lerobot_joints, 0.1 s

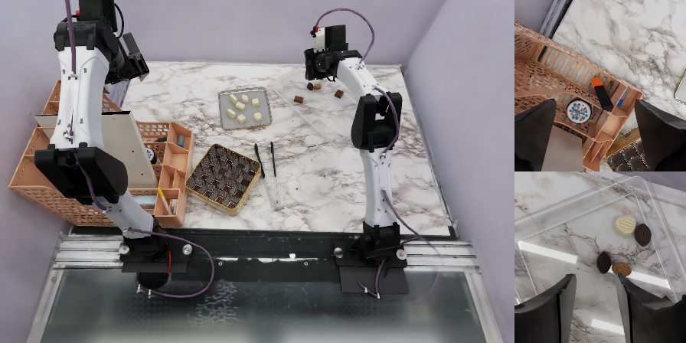R joints 10 143 131 -28 -7 -6, 634 -178 90, 72 25 -65, 32 -95 -1, 41. L joints 4 94 110 -68 -16 -20, 373 377 293, 55 33 -77, 52 -86 0, 86. Camera -189 15 839, 48 1 -88, 2 -100 0
{"right_j1.pos": 10.4, "right_j2.pos": 143.3, "right_j3.pos": 130.8, "right_j4.pos": -28.1, "right_j5.pos": -7.3, "right_j6.pos": -6.2, "right_grip.pos": 47, "left_j1.pos": 4.2, "left_j2.pos": 94.4, "left_j3.pos": 109.8, "left_j4.pos": -68.0, "left_j5.pos": -16.0, "left_j6.pos": -20.2, "left_grip.pos": 99}

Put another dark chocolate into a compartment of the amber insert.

{"right_j1.pos": 9.1, "right_j2.pos": 150.5, "right_j3.pos": 140.5, "right_j4.pos": -28.6, "right_j5.pos": -12.2, "right_j6.pos": -12.8, "right_grip.pos": 48, "left_j1.pos": 4.2, "left_j2.pos": 94.4, "left_j3.pos": 109.8, "left_j4.pos": -68.0, "left_j5.pos": -16.0, "left_j6.pos": -20.2, "left_grip.pos": 99}
